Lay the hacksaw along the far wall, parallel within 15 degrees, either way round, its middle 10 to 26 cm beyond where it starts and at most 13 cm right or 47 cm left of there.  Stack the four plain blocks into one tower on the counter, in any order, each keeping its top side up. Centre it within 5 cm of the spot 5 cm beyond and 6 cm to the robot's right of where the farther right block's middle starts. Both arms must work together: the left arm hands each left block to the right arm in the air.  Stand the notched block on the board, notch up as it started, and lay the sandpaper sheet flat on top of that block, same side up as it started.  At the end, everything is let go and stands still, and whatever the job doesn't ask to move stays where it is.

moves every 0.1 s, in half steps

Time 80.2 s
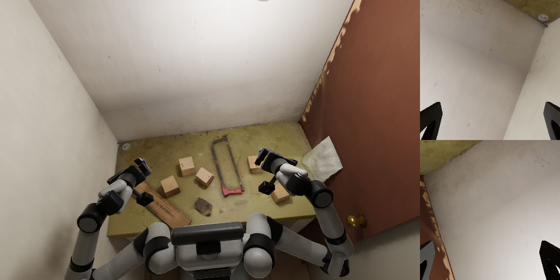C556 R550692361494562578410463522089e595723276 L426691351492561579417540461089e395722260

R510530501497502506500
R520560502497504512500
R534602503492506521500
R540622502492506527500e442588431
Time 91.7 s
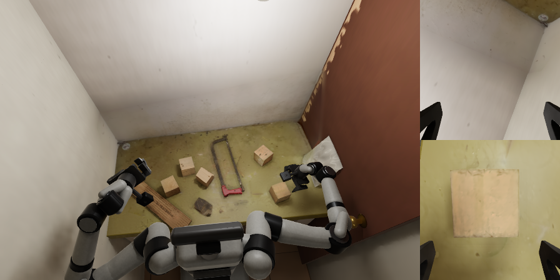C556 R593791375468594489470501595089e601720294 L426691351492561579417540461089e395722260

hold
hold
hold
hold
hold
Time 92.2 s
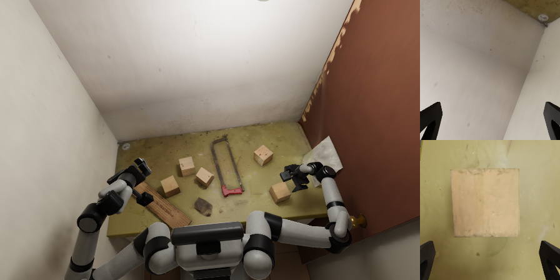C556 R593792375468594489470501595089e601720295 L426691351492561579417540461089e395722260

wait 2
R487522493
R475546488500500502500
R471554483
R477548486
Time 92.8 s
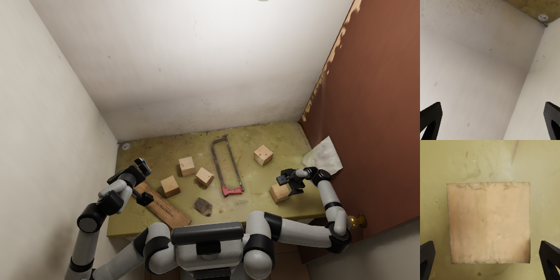C556 R589800372466593489471501596089e601719295 L426691351492561579417540461089e395722260

R484528499
R488520501
R491514505502496500500
R492516503
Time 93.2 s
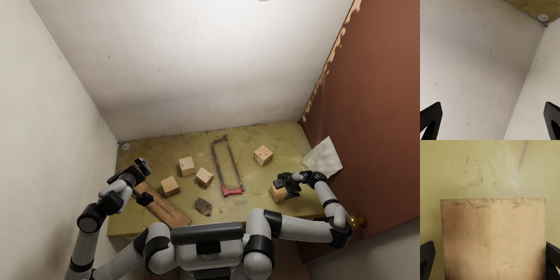C556 R586807370466593487470503595089e601717299 L426691351492561579417540461089e395722260

R495512510504494498500
R495510516506496499500
R488518501
R488522497498496502500
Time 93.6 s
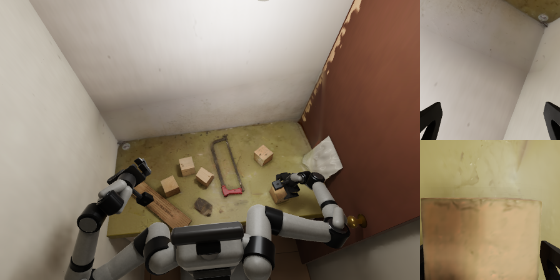C556 R585810371467594488467501594089e600720299 L426691351492561579417540461089e395722260

R494514497498496500472
R496502504500498500472
R497494506502500500484
R497494506502498500485
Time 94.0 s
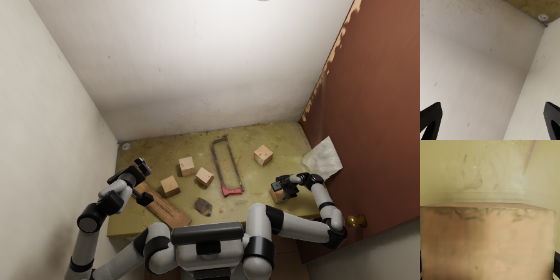C556 R585811370467593487467501594077e599722299 L426691351492561579417540461089e395722260

R497494506502498500485
R498496504
R498496504
R498496504
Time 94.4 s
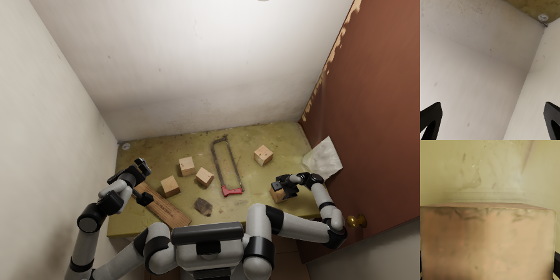C556 R585811371467594487467501594077e600722299 L426691351492561579417540461089e395723259

hold
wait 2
R500470500 L492530499499498494500
R500442500 L484560499497498488500
R504418500 L470600495496496480500
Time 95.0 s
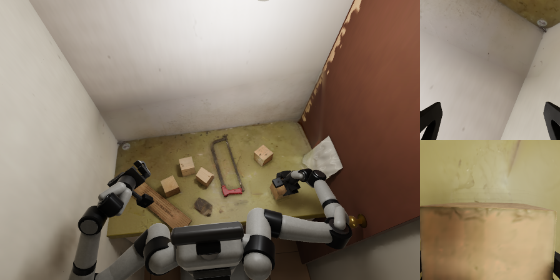C556 R585800375467594491466497594077e601718297 L424698351494562578420544460089e399727255

R501420484494500497490 L464622495494496475500
R485438485490516503490 L461636492493494471500e580582441
R487440515491532505490 L463634493495494471500e574560440
R480450560498542502490 L468628501495494471500
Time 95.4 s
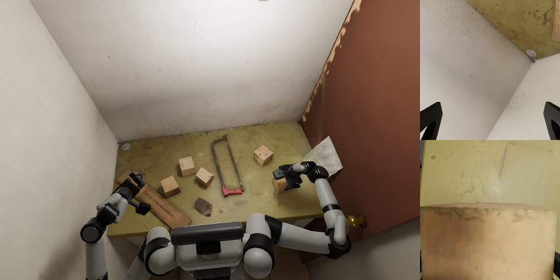C556 R583786376466593491479502598077e600721292 L416724351503565576431556455089e411740243

R478464590502550500490 L472634503491494471500
R475490594502552500490 L482636520487492467500
R478494590502548498490 L489628533487488467500
R494488564503530494490 L496572526492492479500e505528516
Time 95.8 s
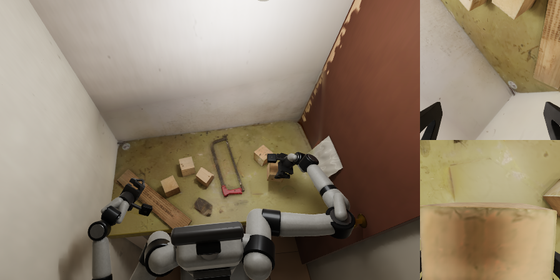C556 R577785391462593502511503599077e600706306 L414750355514569570447565446089e414742239

R504484571501534490490 L506560543488492481500e488530539
R494496586502550496490 L512572571484486474500
R486518585497554494490 L534586593475484470500
R485526577494552495490 L537568602472482473500
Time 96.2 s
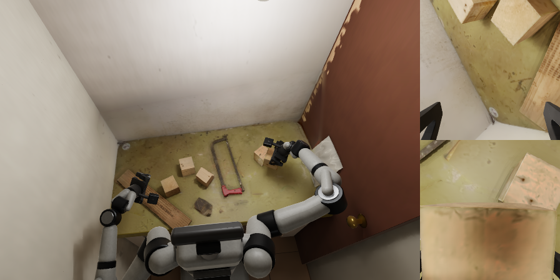C556 R574781409467593516544501590077e593694322 L418766369523575562467566432089e407744251

R489522581496552496490 L549552607466480475500e419470621
R484516585496552496490 L551548603462478476500e421452641
R487520579498548496490e425504580 L555532597462476478500
R486528569498542496490e423512571 L548520595463474483500
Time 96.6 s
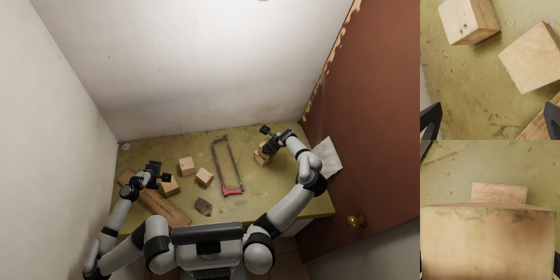C556 R571784426474593525572502569077e581695336 L431779386530586542492546412089e394737277

R497538538499522494490 L550508593463472483500
R501544514498508496490 L554502593463470483500
R504540498 L568496590464472481500
R512530499e485502513 L571502585462472478500
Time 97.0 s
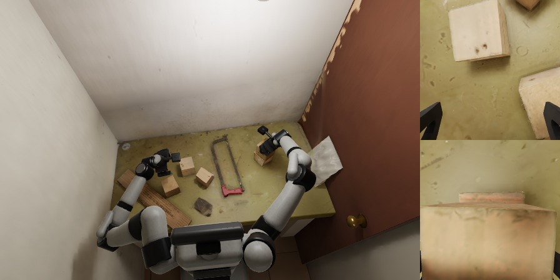C556 R570791428476594524577503564077e575699342 L441784402534591523516518403089e400737302

R508512503502502498514e485490513 L566512568466476481500
R507498507503500494513 L559514558473482484500
R502498504502500496511 L541520532485492491500
R504502502 L523524512494496495500
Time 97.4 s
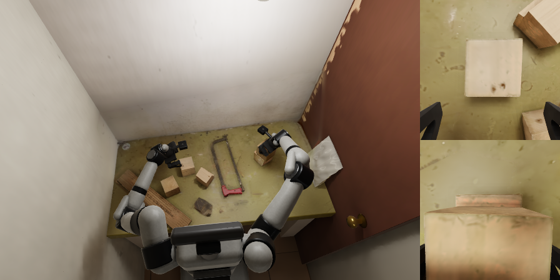C556 R570791429477594526576501564088e573698343 L450787411541590513528501404089e411739317

R506506499 L514526501
R508504499 L504530500e504498504
R506504499e491494505 L504520500e500494504
R504504498e491492505 L506506499
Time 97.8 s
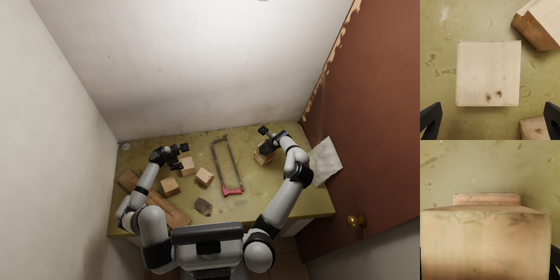C556 R571792429478594526577501564088e573697343 L451792411541590511528499404089e412739317

L502496504
R496496504 L502496504
hold
hold
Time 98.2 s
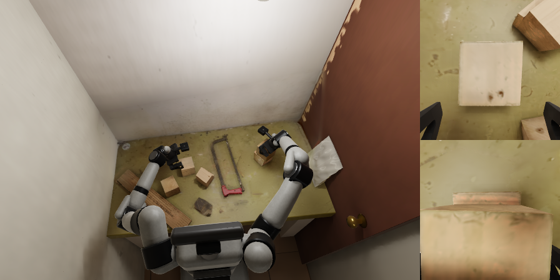C556 R570792429478594526577500564088e572697344 L451792411541590512528500404089e412739318

hold
hold
hold
hold
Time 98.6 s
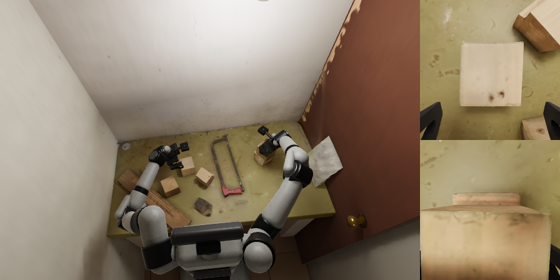C556 R570792429478594526577500564088e572696343 L451792411541590512528500404089e413739318

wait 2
R505486494 L504526500
R507470491 L508550503
R511456493 L508558501498500502500
R521454494 L512550497
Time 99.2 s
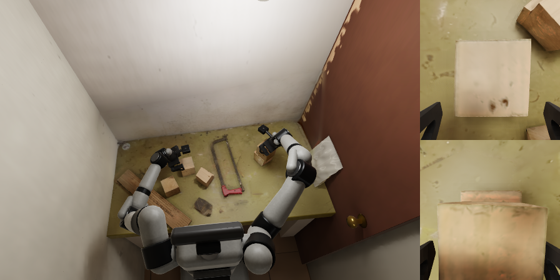C556 R570786428477594526576500565088e574692342 L452800412541591511528500404089e415741318

R519452488 L508532503
R520448484 L504526502
R519448488 L504526502500502500500
R517450491 L506528501500504500500
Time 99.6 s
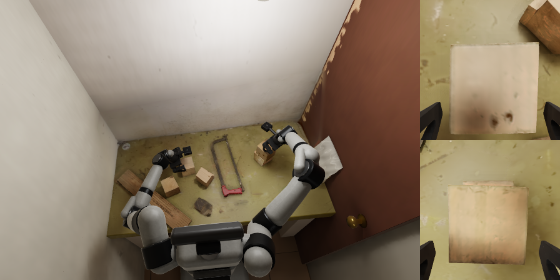C556 R573777425478594526576500565088e577685338 L454804413541590511526500404089e417742319

R511472493 L504528500
R507490495 L504526500500504502500
R503500494 L506526501
R503504494 L506526501500504502500
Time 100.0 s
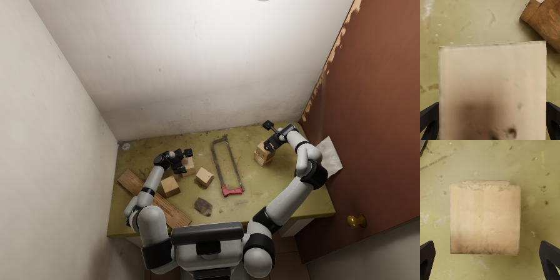C556 R574774425478594527576499564088e578683337 L454809413541591510524500403089e419743320

R503504494 L504516500500502500472
R503504494 L500508498500500500472
R502502496 L498502500500500500484
L496502500500500502486
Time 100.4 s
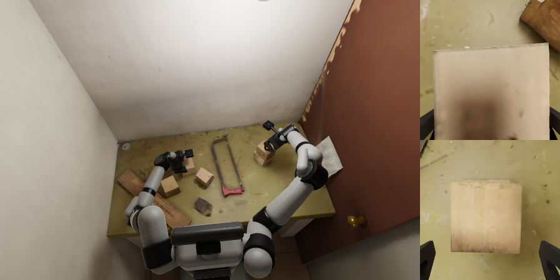C556 R574774425478594527577500564088e578683337 L455810413541591510523500403077e420743320

L496502502500500502486
L498502500500500502486
L498502500
hold
hold
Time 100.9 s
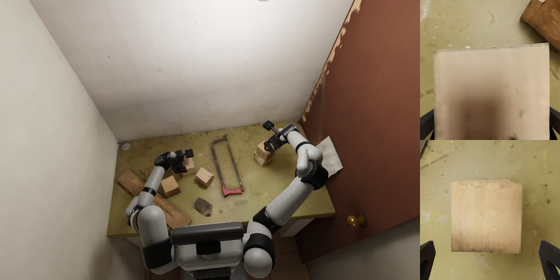C556 R574775424478594527577500564088e579683336 L455810413541591510523501403077e420743320

hold
R479492486505494510500 L498474500
R458484472510486519500 L498446500
R434472456517478532500 L504410500
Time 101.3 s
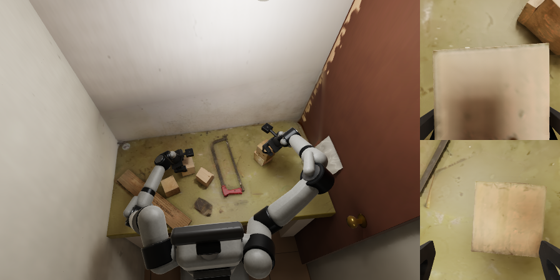C556 R569774420468591527572504570088e584683331 L455805412540591510523501403077e418742320

R426460451523476538500 L504390504
R415454444526474543500 L521386494500506498490
R411454442526472545500 L538390479500512498490
R407450443526472545500 L568408458498522498490
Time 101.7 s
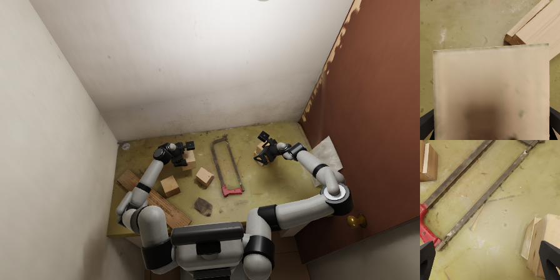C556 R553768407439573531555511583088e596688316 L460785410540591509518501402077e413736320

R412450448526474543500 L585420447498530498490
R438458472519482530500e517528465 L558454463498520498490
R434448476522480528500 L560454463500520498490
R421438465529474535500 L577446451498524498490e490456517
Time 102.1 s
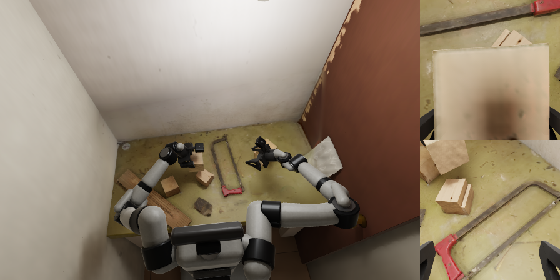C556 R538760399419551530539509591088e600693308 L473776401541591501503500400077e412733321

R413458436523470538500 L596432440500532498490e494446526
R417464436521472538500 L589428452502530498490
R424470451519476532500 L557444473504518498490
R428482457515480530500 L547460474500514498490
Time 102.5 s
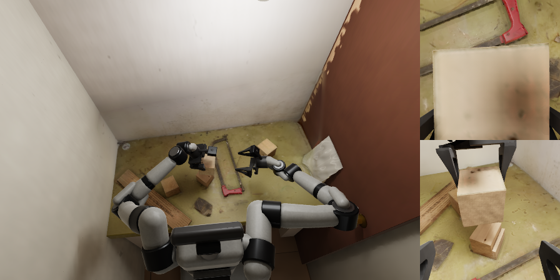C556 R523754388406527519520502598088e601698307 L488766393541591495486501401077e412725325

R448498477509490517500 L528480480498510498490e499468514
R462504495503498508500 L513488491e495464512
R474506504 L501488506
R475502506 L493494505
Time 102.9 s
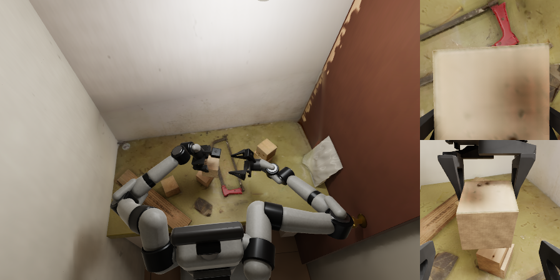C556 R516756386404522516517501599089e601711304 L491765390541591492482500402076e412721327

R486500505 L500494500
R494494503 L502494500
R498494502 L502494502
R498496502 L502494502
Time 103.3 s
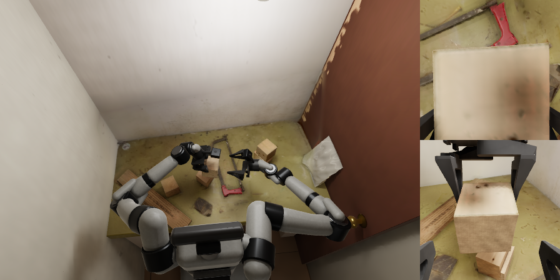C556 R514756386404521517517501598089e600714303 L491765390541591492482499402076e412721327

R498496502 L500496504
L500496502
hold
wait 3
R482524500
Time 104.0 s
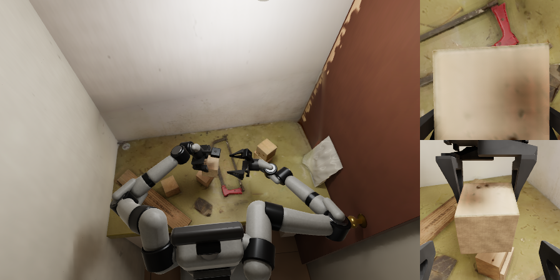C556 R514756386404522516517500599089e600716303 L491764390541591492482500402076e412721327

R464548501
R455546506
R459536510
R467512513
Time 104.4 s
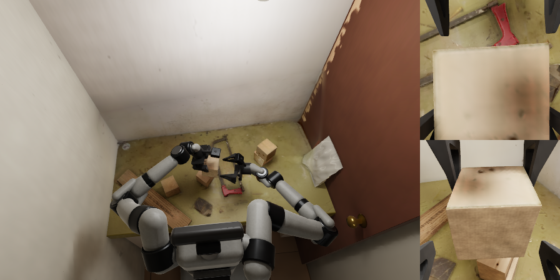C556 R505765386404521516517501599089e595730302 L491764390542591492482500402076e412721327

R473506512
R477510510
R479510510
R479508510
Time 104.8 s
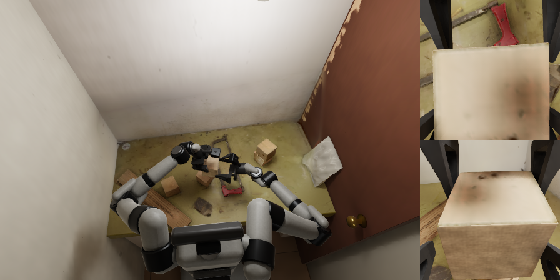C556 R499766387403521515516501599089e592735304 L491764390542591492482500402076e412721327

R481508512
R489506509500502500472
R499504508500502500472
R502502502500500500484
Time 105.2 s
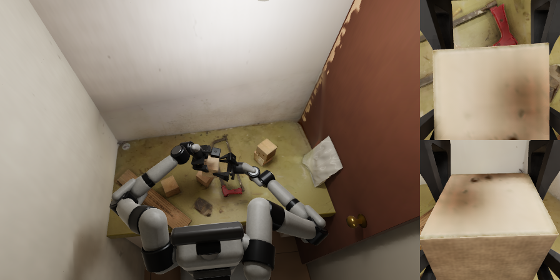C556 R497767388404521516517501599077e590737305 L491764390542590492482499402076e411721327

R502502500498500500485
R502504500498500500485
R502504500498500500485
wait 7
L500502502500500502514
L500502502500500502514
L500500498500500500512
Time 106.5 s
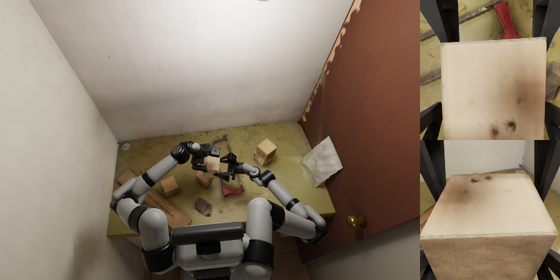C556 R498769389404522516517503598077e590737305 L490763391541591494482501402088e411721327

R494488499 L503506492
R494486499 L503506494
R496490500 L503502494
R498494500 L502500496
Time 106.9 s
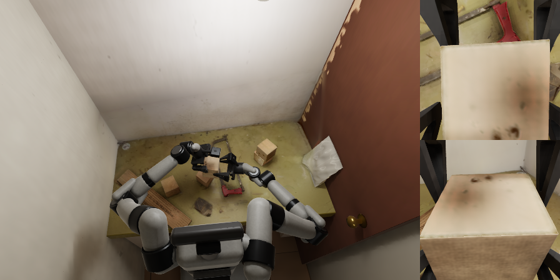C556 R498768388404521516517502599077e590737305 L491764391541591493482500402089e411721327

R498496500 L494486497
L488470501
R530498497 L475448506
R561498491 L467434507e478444500
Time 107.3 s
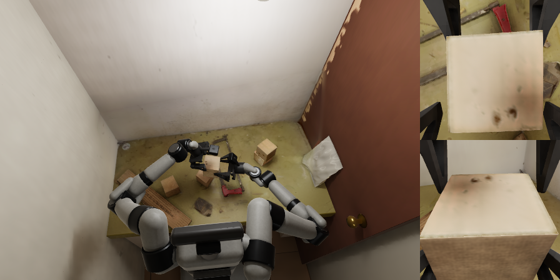C556 R501766388403520516517501599077e591735304 L488758391542590492482500402089e409718326

R601502513500512498490 L436460498500488502500e456448476
R616512531498522498490 L404490493502476504500
R628516556496532496490 L383540481500466502500
R626514568496538498490 L384570473498462502500
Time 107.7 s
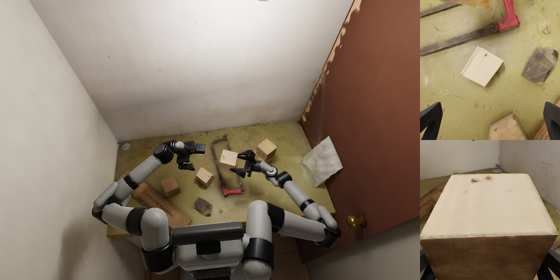C556 R522766395407520531532501595077e597728300 L471757389543590501497502400089e399712317

R624508571498538498490e503504484 L384584467496462502500
R624506573498538498490e497516486 L386580470496462502500
R622508573498540502490 L386576472498462502500
R620508571498540502490 L388580468498464502500
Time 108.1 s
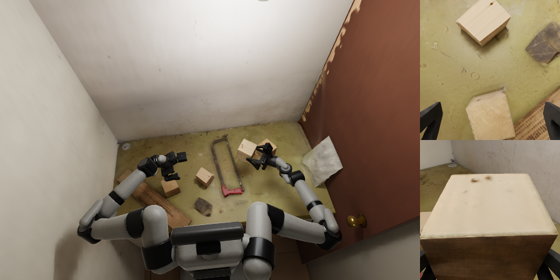C556 R546768409418522553554501584077e597728299 L450772384541590511524501403089e391714302

R624502575500540502490 L391580466496464502500
R625488582502538500490 L393576466496466502500
R608492572502534500490 L416568474498474502500
R591506560502530500490 L433564482498478502500
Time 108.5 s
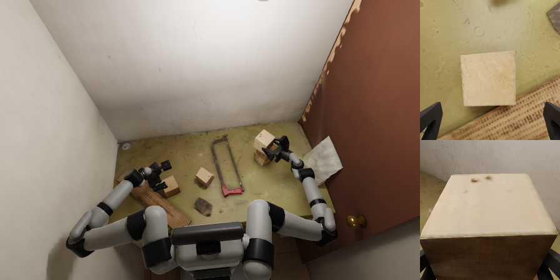C556 R569768423433522570572501569077e595731302 L431785379538591518544500410089e387712292

R549526535500518502490e476534518 L469548491500488500500
R521536516500508502490 L492532499
R502530504 L503522506
R504520504 L505520509
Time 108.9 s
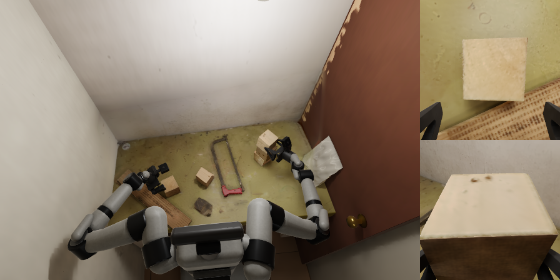C556 R572774426436521574576501565077e591736305 L429791379537591520547500412089e387715291

R506512503500502500514 L508516501
R504508500498502500514 L504508500
R504508498498500500512
R504508498
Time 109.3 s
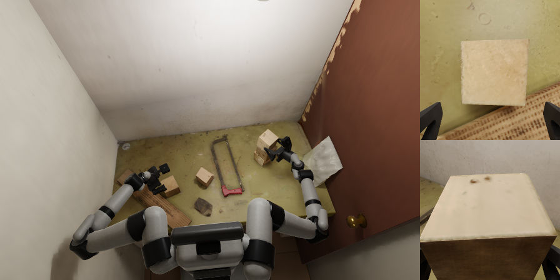C556 R573774426436521574576500565089e591736305 L429793379537591520548500412089e388716291

R504508498
R502510498
R502508498
R500506498
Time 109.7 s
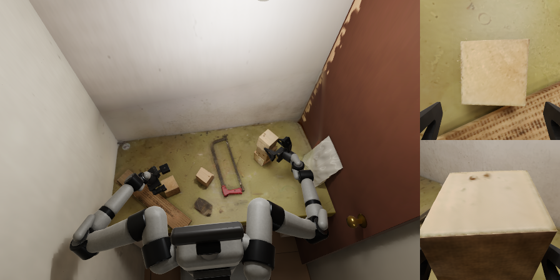C556 R573774426437521574576501565089e591736305 L429793379537591520547500412089e388717291

hold
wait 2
R511498489 L508522501
R520494476 L514546501
R527492468 L518550500
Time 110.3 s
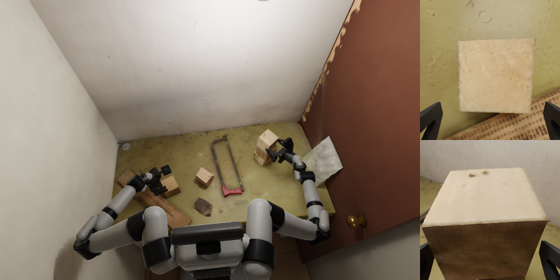C556 R575774424437521575576501564089e592736303 L430798380536591520547501412089e389721292

R527492466 L516540501
R527492462 L510526505
R532492457 L508522505
R530494457 L508522505
